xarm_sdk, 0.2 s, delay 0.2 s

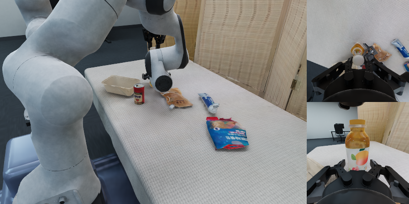R 491 292 70, 30 91 -28, 95 -32 0, 85. L 481 290 220, -2 1 -100, 45 -89 -2, 38. Camera 40 -707 526, 35 79 -50, 91 -40 0
right.set_servo_cartesian([491.4, 291.7, 69.9, -179.4, -73.8, 71.1])
right.set_gripper_position(849)
left.set_servo_cartesian([481.4, 289.7, 220.3, -179.1, 0.5, 26.9])
left.set_gripper_position(378)

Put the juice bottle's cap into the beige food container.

right.set_servo_cartesian([485.9, 275.1, 88.5, -179.3, -75.1, 71.0])
right.set_gripper_position(845)
left.set_servo_cartesian([410.4, 274.5, 180.8, -177.4, 1.7, 37.6])
left.set_gripper_position(0)
